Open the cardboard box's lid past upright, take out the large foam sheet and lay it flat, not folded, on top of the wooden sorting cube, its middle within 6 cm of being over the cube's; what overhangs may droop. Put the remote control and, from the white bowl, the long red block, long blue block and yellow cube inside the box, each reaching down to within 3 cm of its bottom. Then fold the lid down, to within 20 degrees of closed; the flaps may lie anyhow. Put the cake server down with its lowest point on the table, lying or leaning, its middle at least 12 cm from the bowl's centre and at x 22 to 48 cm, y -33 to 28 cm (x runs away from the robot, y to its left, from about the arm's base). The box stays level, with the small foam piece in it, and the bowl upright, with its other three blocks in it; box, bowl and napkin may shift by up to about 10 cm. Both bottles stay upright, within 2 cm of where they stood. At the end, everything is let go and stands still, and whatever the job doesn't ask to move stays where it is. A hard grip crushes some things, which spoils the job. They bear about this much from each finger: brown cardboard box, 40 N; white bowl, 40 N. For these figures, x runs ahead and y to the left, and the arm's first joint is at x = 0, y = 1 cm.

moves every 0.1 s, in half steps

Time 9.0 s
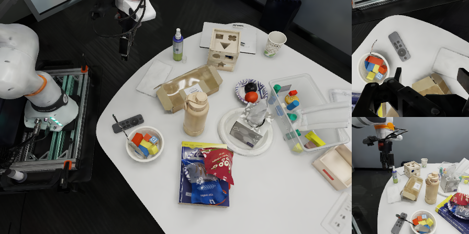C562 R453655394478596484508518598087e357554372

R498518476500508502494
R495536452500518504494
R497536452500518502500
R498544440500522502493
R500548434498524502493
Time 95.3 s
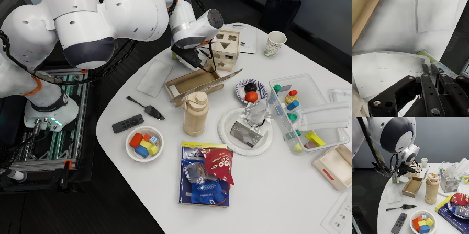C562 R503708448467587538419454536009e441591360

R533444482499498488500
R537430478497496486500
R535422476497494484500
R528420474495494484500
R525412478493490480500
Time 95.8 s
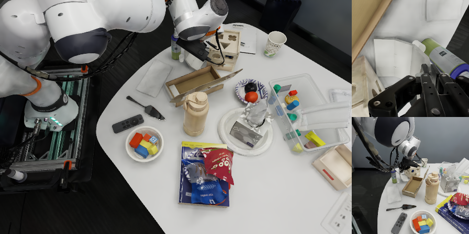C562 R512697446477590537415463537009e438585360

R525406482490488477500
R525396488488484471500
R526388494486482465500
R526386498483480461500
R526386500483480457500
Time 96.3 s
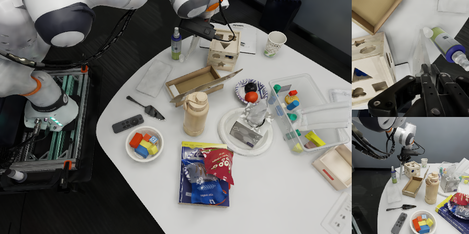C562 R519677448493595529407484532009e430576363

R524394502483482453500
R522400503483482453500
R516410501483482451500
R512414501483482451500
R508422497483484455500
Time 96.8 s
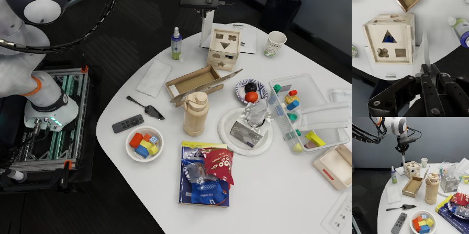C562 R526657452521595522404515523009e419567369

R506430496485486457500
R499456490488490471500
R493482484491494485500
R491502481494498494500
R493510482
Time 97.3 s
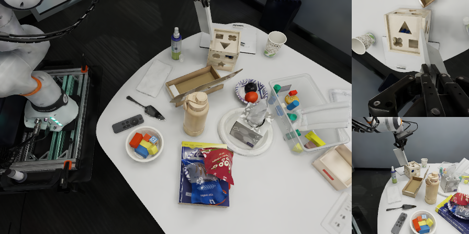C562 R527648453533592519406530518009e412562372

R495514482
R495512482
R495510484
R495504488
R497500492
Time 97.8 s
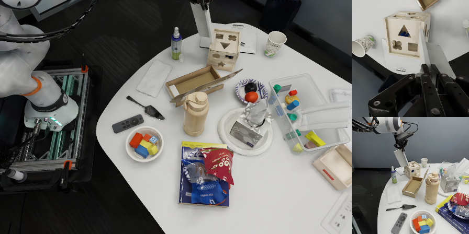C562 R527650451534592518406531518009e411562372

R498498496
hold
hold
hold
hold
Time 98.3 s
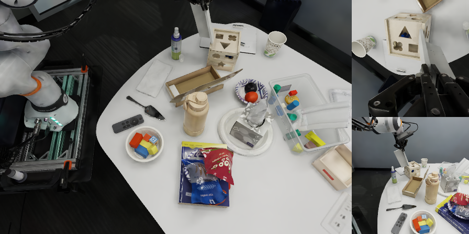C562 R527649451534592517407531517009e411562372

R500500504
R500500504
R500500504
R500500504
R500500504
R502500506497500512500
R505500508492502525500
R507504512484502537500
R515504519483504545500
R523524523481504547500
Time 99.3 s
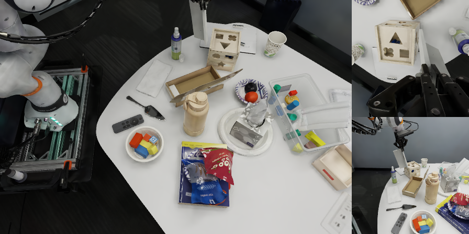C562 R524649451519598510403518515009e417566373

R531540520479504543500
R535550518480506537500
R535552516484508527500
R531546512487508519500
R525536508489508515500
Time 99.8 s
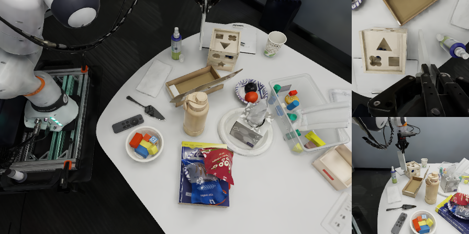C562 R527656453500600502401500514009e432578378

R520526505487508511500
R518522503487508509500
R516522501487506509500
R516522501487506509500
R514518499488506507500
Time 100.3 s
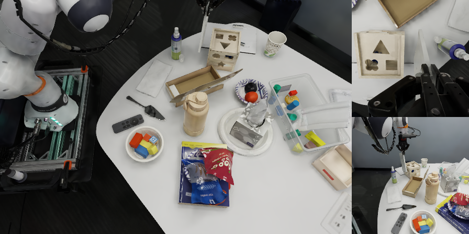C562 R528659454494600498401495514009e436584382

R514514499490506503500
R512510497492506501500
R510506495492506501500
R508506494490506501500
R508506494490506501500
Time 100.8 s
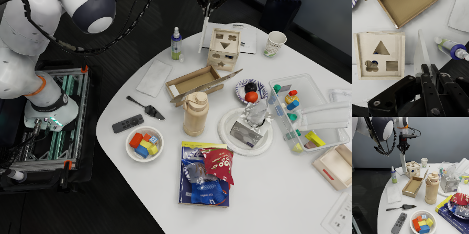C562 R529660454494600497401494515009e438587384

R506506498492506501500
R506504500
R504502500
hold
hold
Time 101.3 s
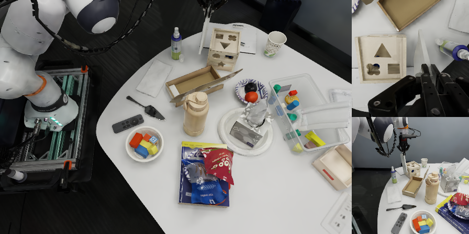C562 R530661454493600494402494517009e439589386

hold
hold
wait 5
R507510490514498495500
R519518481525500490500
R532530470537500484500
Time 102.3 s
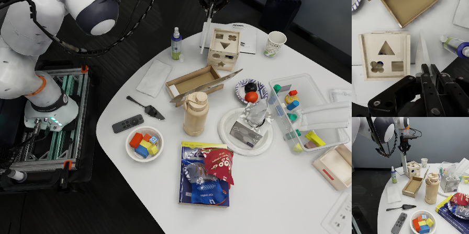C562 R533662454496600500402496518009e439588382

R535536458543498481500
R543538455537496478500
R550540461531496476500
R554542474519494479500
R557542488513494481500
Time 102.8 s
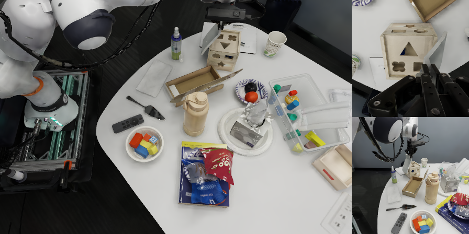C562 R546670445509598519402505519009e439586370

R546532499509494485500
R556540500505494486500
R564544498503496488500
R562538500501496488500
R564538502503496490500
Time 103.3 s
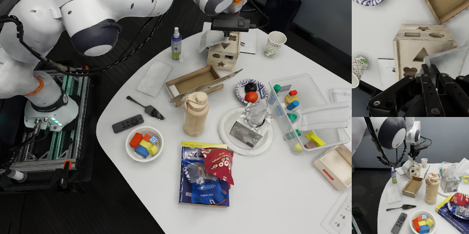C562 R553677443514597520402510518009e442591370

R562534504503496492500
R560530504503496492500
R554524505503496492500
R548522505502496494500
R542518505502496494500
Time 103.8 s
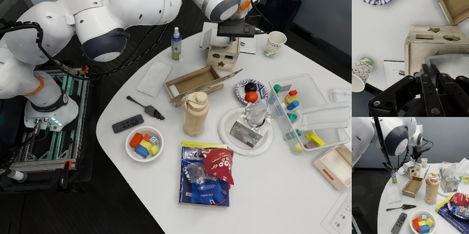C562 R560682443516597521402512518009e446598371

R536514504502496496500
R532514502
R530514500
R530514498
R526510498
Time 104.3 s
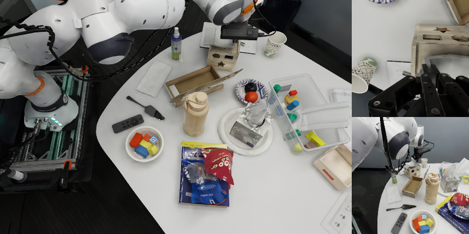C562 R564685443516596522403513518009e448602373

R520508501
R516504501
R512502501
R510500499
R510500499
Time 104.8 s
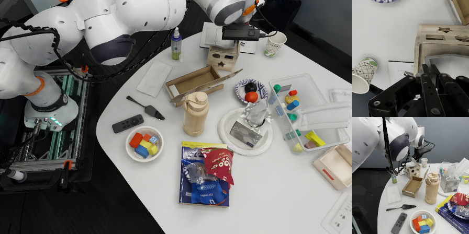C562 R565686443517596522402513518009e449604374

R508500499
R506502500
hold
hold
hold
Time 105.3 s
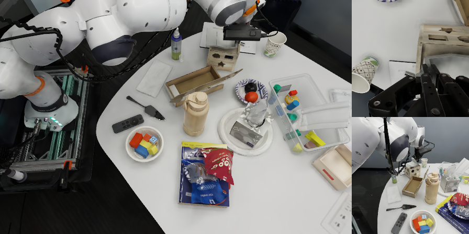C562 R566686443517596522402514517009e449605374

hold
hold
R498500500500500500518
R498500500500500500518
R498500500500500500539
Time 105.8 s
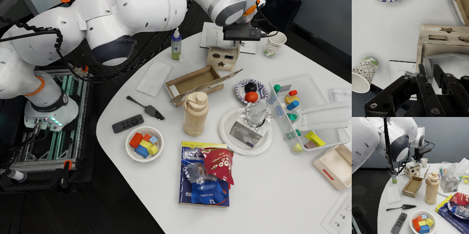C562 R566686443517596522402514517024e449605374

R498498500500500500530
R502478500499500492530
R504456498497500484521
R494424500497500482520
R476402500497502482512
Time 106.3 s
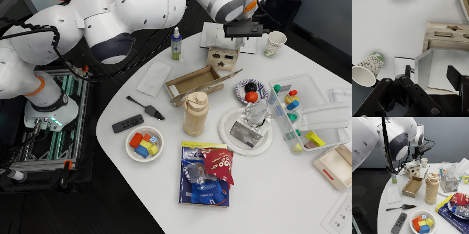C562 R568680444522595521403520515064e448602374

R434396498497504490505
R399402492500504498500
R397432487
R411460482
R431486482
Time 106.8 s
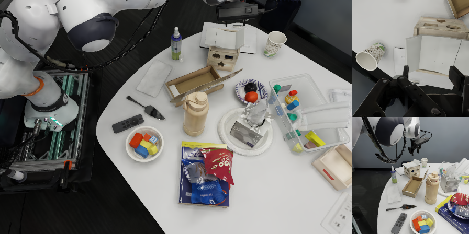C562 R559664444525595520404522514066e440588370

R445498487502506502500
R453500493504506502500
R458496497504506502500
R458490497504504502500
R464490496504504502500
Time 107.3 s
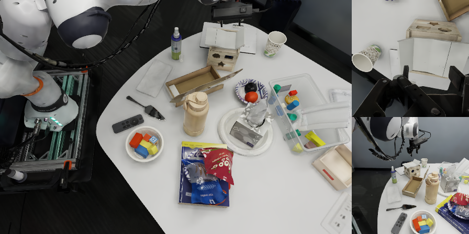C562 R554664444524595519403522514066e437584369

R470492496504506502500
R474496496504506502500
R478498497504506502500
R478498497504504502500
R480498497504504502500
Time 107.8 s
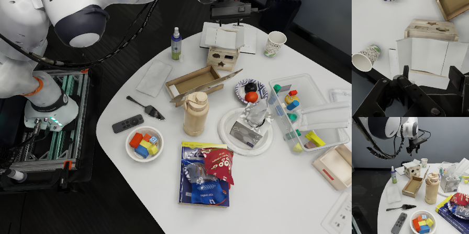C562 R553663443524595520403521515066e436582368

R480500497
R484502499
R488504501
R492504503
hold
